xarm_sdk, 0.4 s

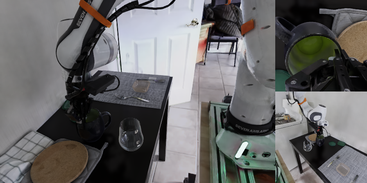R 525 112 101, 0 21 -98, 1 98 21, 8. Camera 171 507 542, 28 -79 -54, -95 -30 -5
arm.set_servo_cartesian([524.9, 112.0, 100.9, 167.8, -0.3, 179.6])
arm.set_gripper_position(73)

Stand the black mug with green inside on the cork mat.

arm.set_servo_cartesian([524.8, 113.4, 99.8, 167.8, -0.3, 179.6])
arm.set_gripper_position(2)
